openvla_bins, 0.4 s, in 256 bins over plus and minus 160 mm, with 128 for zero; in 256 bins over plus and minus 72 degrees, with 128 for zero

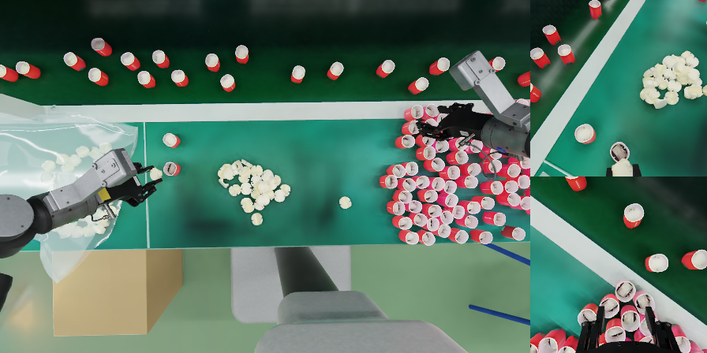R 354 -123 656, -23 -31 92, 81 -59 1, 50. L -236 -1 645, 47 -27 84, 49 87 1, 24. Camera 731, 1 0 -100

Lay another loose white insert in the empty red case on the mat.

128 128 128 128 128 128 180 139 120 135 128 128 127 63
